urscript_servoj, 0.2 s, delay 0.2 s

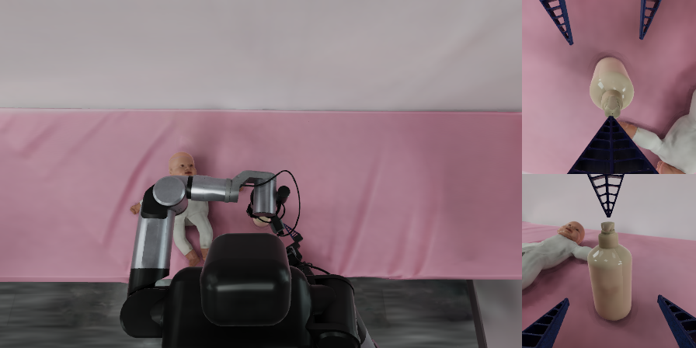R joints 32 -30 31 -103 1 -30 -86, 233 -105 104, 85 51 -9, 52 -86 0, 102. L joints -98 23 -80 -92 86 81 149, 307 -59 189, 0 0 -100, -48 88 0, 0. Camera 79 -49 1236, 34 -1 -94, -1 -100 0
servoj([0.5648, -0.5162, 0.5431, -1.7988, 0.0219, -0.5256, -1.4971]) # right
rq_move(2) # right
servoj([-1.7112, 0.3997, -1.3958, -1.6073, 1.4967, 1.4110, 2.5924]) # left
rq_move(255) # left

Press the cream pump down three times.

rq_move(0) # right
servoj([-1.6892, 0.3850, -1.4210, -1.5935, 1.4721, 1.3859, 2.5938]) # left
